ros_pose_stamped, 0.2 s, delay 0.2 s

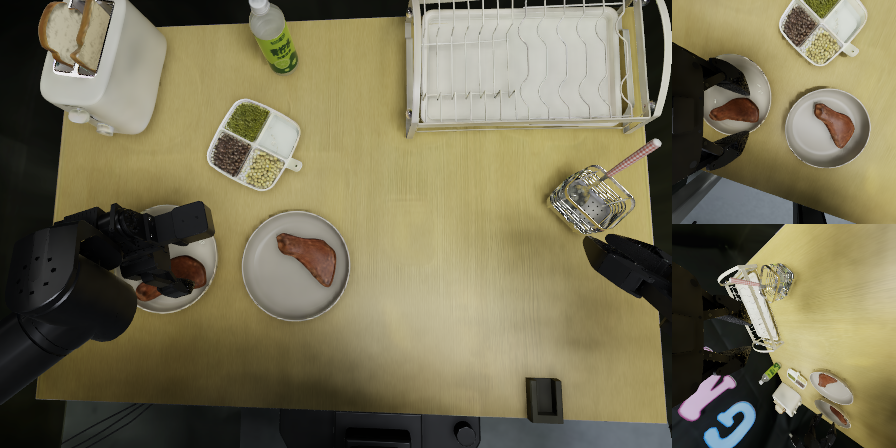R 348 -289 270, 62 44 -64, -10 86 49, 41. L 317 341 98, -12 -6 -99, -95 -28 14, 69. Camera 300 1 854, 12 9 -99, 1 -100 -9
right_pose: {position: {x: 0.3475, y: -0.2888, z: 0.2696}, orientation: {x: 0.039, y: 0.906, z: 0.259, w: 0.333}}
right_gripper: {position: 0.0405}
left_pose: {position: {x: 0.3173, y: 0.3409, z: 0.0980}, orientation: {x: 0.798, y: -0.599, z: -0.031, w: 0.064}}
left_gripper: {position: 0.0690}

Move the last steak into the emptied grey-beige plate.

right_gripper: {position: 0.0413}
left_pose: {position: {x: 0.2991, y: 0.4308, z: 0.0843}, orientation: {x: 0.872, y: -0.482, z: -0.043, w: 0.074}}
left_gripper: {position: 0.0717}
